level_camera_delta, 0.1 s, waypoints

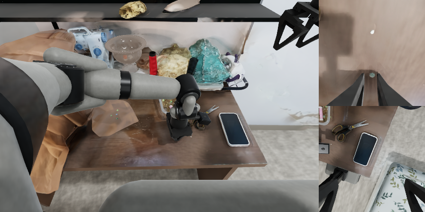R 354 188 416, -15 98 13, 93 9 35, 89. L 69 511 330, 0 100 0, 20 0 -98, 17. Base. Camera 527, 0 72 69, 100 -1 0

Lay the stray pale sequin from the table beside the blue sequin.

R500500500501501500500 L500500501500500499501 B500500500
